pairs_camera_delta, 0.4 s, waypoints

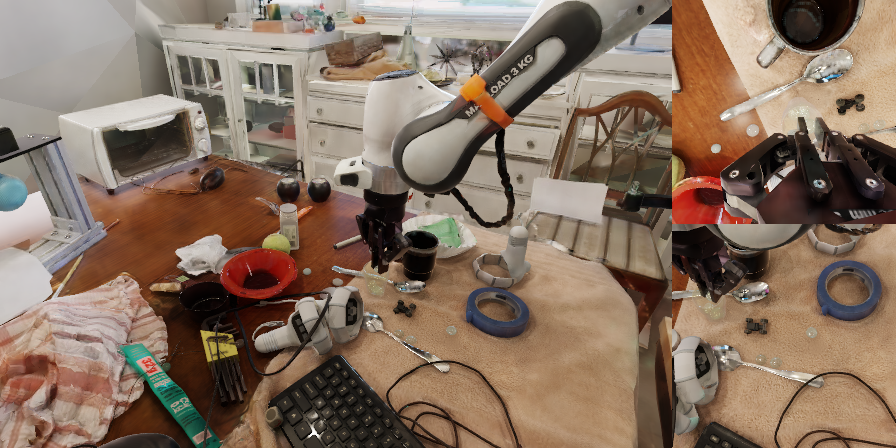R 83 77 749, -1 86 52, 56 44 -71, 16. Camera 538, 0 -85 -52

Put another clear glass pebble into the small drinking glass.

position x=-4 y=-9 z=+1 rotation rx=+0.2 ry=-1.8 rz=-1.7 grip=-16
